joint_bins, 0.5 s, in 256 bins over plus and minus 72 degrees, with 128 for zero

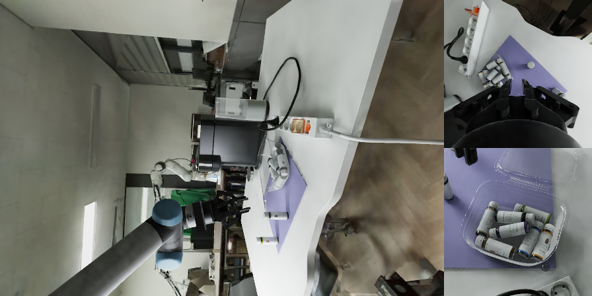R joints -186 -76 116 -132 -107 135, 516 9 135, 1 -29 -96, -62 75 -24, 26. Camera -27 -500 283, 87 48 -9, -6 -8 -99

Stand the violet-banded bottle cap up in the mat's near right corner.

109 134 130 113 150 146 77
